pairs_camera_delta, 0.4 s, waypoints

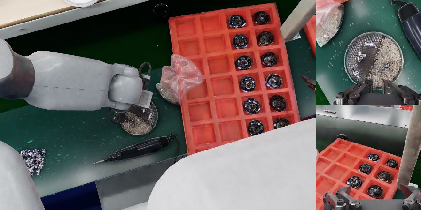R 416 -102 940, -49 -47 74, 79 -59 15, 89. L -93 26 1059, 0 23 97, -23 95 -22, 18. Camera 1084, 0 -23 -97

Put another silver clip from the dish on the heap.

L: position x=+45 y=-21 z=+21 rotation rx=-0.1 ry=+0.6 rz=+1.5 grip=-1
